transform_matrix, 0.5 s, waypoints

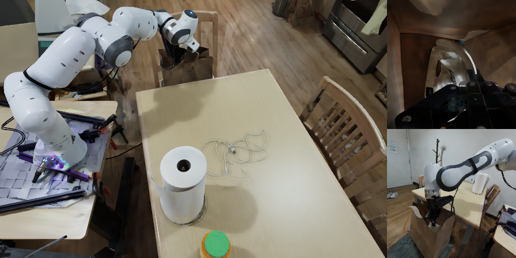R 439 581 -7, -28 9 -96, -29 94 17, 3. Camera 551 -534 938, -1 57 -82, 100 0 -1
matrix: -0.917 -0.286 -0.278 0.439 -0.322 0.942 0.092 0.581 0.236 0.174 -0.956 -0.007; gripper: 0.003

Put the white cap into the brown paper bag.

matrix: -0.915 -0.285 -0.286 0.438 -0.320 0.944 0.084 0.580 0.246 0.168 -0.955 -0.005; gripper: 0.040
